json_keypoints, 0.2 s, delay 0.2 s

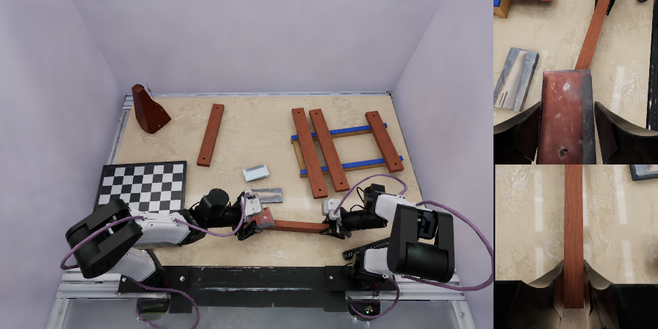R 150 -214 27, 9 83 -55, 100 -9 1, 20. L 169 -6 66, 21 -87 -44, -97 -23 -2, 63. Camera -159 -1 963, 51 2 -86, 0 -100 -3
{"right": {"points": [139.7, -314.0, 93.7, 130.1, -212.6, 27.1, 169.8, -216.4, 27.6]}, "left": {"points": [143.8, 98.1, 118.8, 129.0, -15.8, 64.9, 209.4, 3.0, 66.2]}}

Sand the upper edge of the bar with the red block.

{"right": {"points": [139.7, -314.0, 93.9, 139.9, -213.7, 27.2, 159.8, -215.5, 27.5]}, "left": {"points": [148.5, 37.4, 113.6, 142.8, -69.5, 55.6, 184.1, -63.7, 55.8]}}
